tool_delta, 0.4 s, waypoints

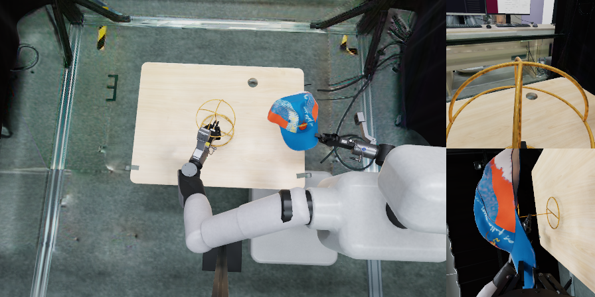R 370 1113 271, -94 14 30, 10 98 -14, 11. L -31 1199 349, 36 34 87, 92 0 -39, 4. Camera 1330, 0 98 20, 100 0 0

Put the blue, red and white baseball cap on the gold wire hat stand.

R528422530502493500489 L531545567488502504496
